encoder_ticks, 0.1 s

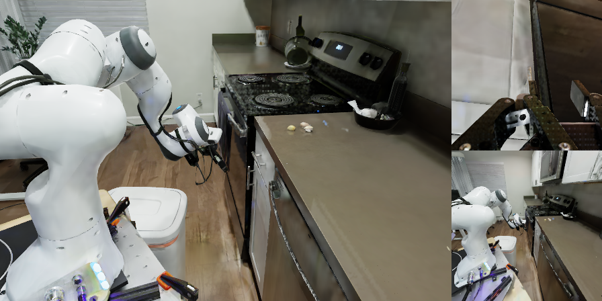R joints 57 71 -28 -90 -10 174 76, 631 351 -211, 49 -12 -86, 25 97 1, 41. Camera -30 -498 445, 55 69 -47, 78 -62 0
2696,2861,1733,1023,1934,4024,2913,41

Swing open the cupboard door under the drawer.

2691,2871,1727,1043,1945,3991,2925,41
